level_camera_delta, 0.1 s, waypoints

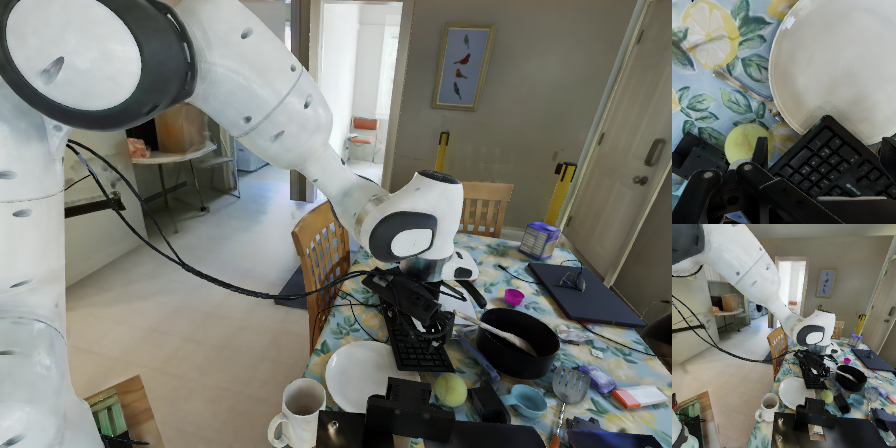R 181 479 511, 3 100 3, -68 0 73, 79. Camera 655, 2 41 91, 100 -6 0

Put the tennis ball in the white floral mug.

R540519502502496499501
